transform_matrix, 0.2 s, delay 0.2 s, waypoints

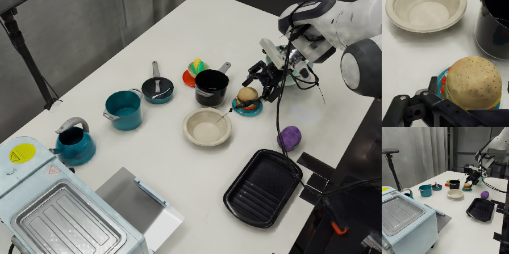R 579 -337 51, 42 58 -70, 81 -58 0, 88. Camera 234 477 947, 37 -51 -78, -81 -58 0
matrix: 0.405 0.812 0.419 0.579 0.568 -0.583 0.581 -0.337 0.716 0.003 -0.698 0.051; gripper: 0.088

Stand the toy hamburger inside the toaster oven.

matrix: 0.407 0.813 0.417 0.579 0.565 -0.582 0.585 -0.335 0.718 -0.002 -0.696 0.053; gripper: 0.044
